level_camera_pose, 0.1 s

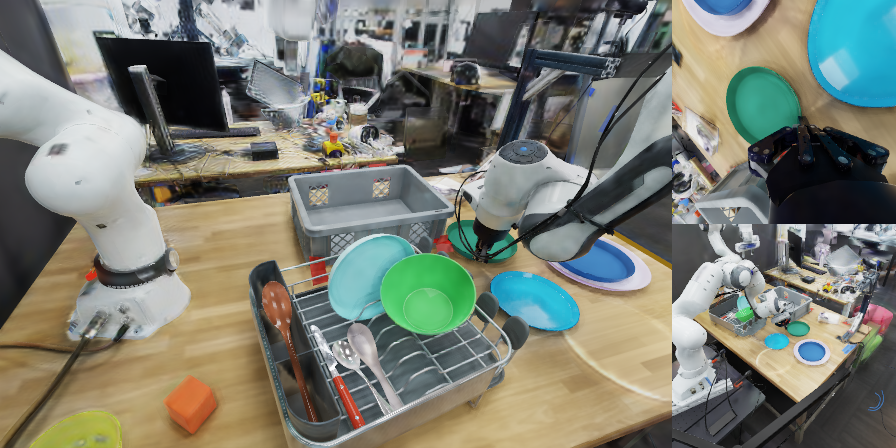R 369 516 637, 15 93 33, -39 36 -85, 2. Camera 545, 1 56 83, 100 -2 0
R592629409515593533461536415002

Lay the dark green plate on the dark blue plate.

R592625409515593533461537415000
